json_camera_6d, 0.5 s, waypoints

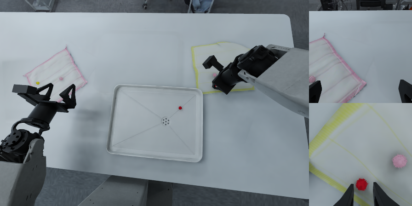R 266 -79 524, -1 12 99, 68 -73 9, 23. L -352 -61 461, 10 -84 54, 99 8 -7, 89. Camera 541, -7 -19 -98
{"right": {"position": [0.266, -0.079, 0.524], "rotation": [-0.734, -0.675, 0.076, 0.679, -0.729, 0.090], "gripper": 0.023}, "left": {"position": [-0.352, -0.061, 0.461], "rotation": [-0.014, -0.541, -0.841, 0.995, 0.077, -0.066], "gripper": 0.089}}

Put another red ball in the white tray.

{"right": {"position": [0.265, -0.076, 0.531], "rotation": [-0.735, -0.673, 0.076, 0.678, -0.730, 0.089], "gripper": 0.023}, "left": {"position": [-0.351, -0.062, 0.459], "rotation": [-0.014, -0.541, -0.841, 0.995, 0.077, -0.066], "gripper": 0.089}}
